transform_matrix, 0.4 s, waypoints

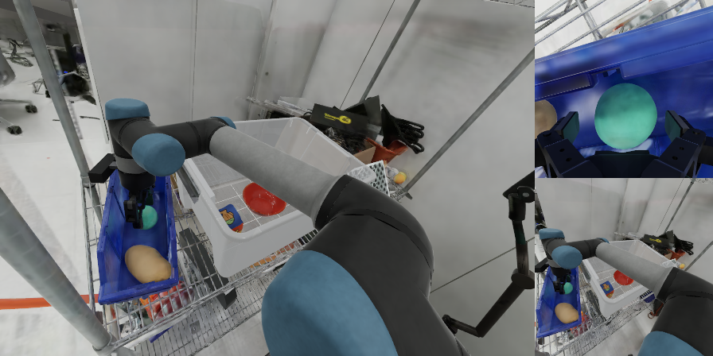R 802 337 49, -14 1 -99, 89 -44 -13, 85. Camera 370 371 571, 55 -56 -62, -53 -81 26
matrix: 0.438 0.888 -0.143 0.802 0.897 -0.441 0.012 0.337 -0.052 -0.133 -0.990 0.049; gripper: 0.085

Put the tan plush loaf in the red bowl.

matrix: 0.438 0.887 -0.143 0.803 0.897 -0.441 0.012 0.337 -0.052 -0.133 -0.990 0.092
